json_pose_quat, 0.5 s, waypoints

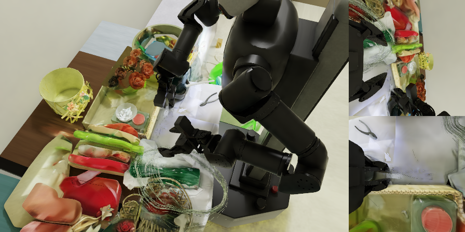R 346 -27 20, 0 0 -100, 100 8 0, 18. L 263 233 173, 80 -11 -59, -15 -99 -1, 92. Camera 14 756 1264, 19 -50 -84, -94 -35 0
{"right": {"position": [0.346, -0.027, 0.020], "rotation": [0.002, 0.677, 0.736, -0.001], "gripper": 0.018}, "left": {"position": [0.263, 0.233, 0.173], "rotation": [0.029, 0.890, -0.070, 0.450], "gripper": 0.092}}

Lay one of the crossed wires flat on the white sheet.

{"right": {"position": [0.346, -0.026, 0.016], "rotation": [0.002, 0.676, 0.737, 0.000]}}
